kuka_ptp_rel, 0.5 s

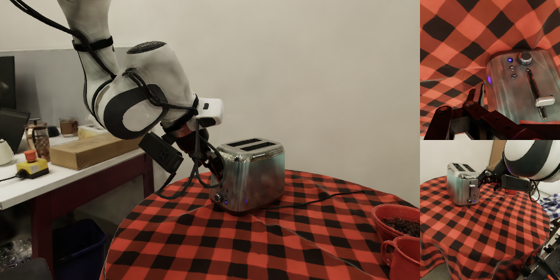R joints 16 13 2 -149 28 196 -1, 545 115 154, 53 7 -85, 11 98 16, 88. Camera 131 -307 390, 68 70 -24, 72 -70 1

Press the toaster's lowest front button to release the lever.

END
